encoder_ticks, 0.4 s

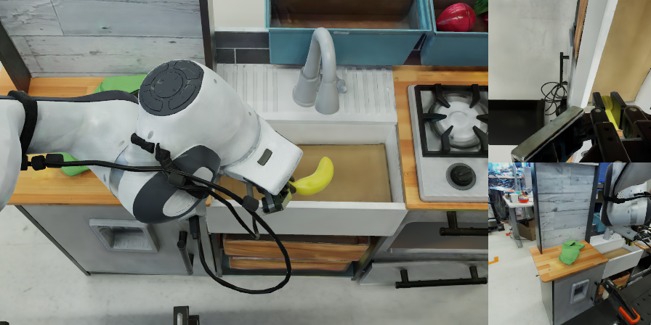R joints 31 72 -45 -107 61 159 37, 568 -259 93, 5 -40 -91, 99 13 0, 11. Camera 230 -196 922, 41 0 -91, 0 -100 0
2404,2870,1534,832,2738,3857,2470,11

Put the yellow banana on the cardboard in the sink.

2415,2955,1508,953,2686,3782,2621,0
